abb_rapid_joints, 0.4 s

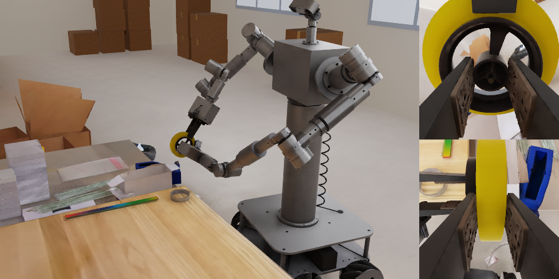R joints 135 -86 -115 -113 19 107 52, 427 -149 259, 57 6 -82, 10 -99 0, 20. L joints 30 85 1 -68 -58 -37 26, 457 -120 215, 13 -99 -2, -81 -9 -57, 25. Camera 980 1615 908, -32 -88 -34, -94 34 0
T_ROB_R: MoveAbsJ [134.7,-86.3,-115.1,-113.2,19.1,106.7,52.2], vmax, fine, tool0;
T_ROB_R: g_MoveTo 19.7;
T_ROB_L: MoveAbsJ [30.2,84.8,1.1,-67.7,-57.7,-37.3,26.3], vmax, fine, tool0;
T_ROB_L: g_MoveTo 25.1;

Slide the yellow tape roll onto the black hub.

T_ROB_R: g_MoveTo 7.7;
T_ROB_L: MoveAbsJ [29.3,85.4,2.1,-66.4,-57.2,-38.5,24.6], vmax, fine, tool0;
T_ROB_L: g_MoveTo 14.1;
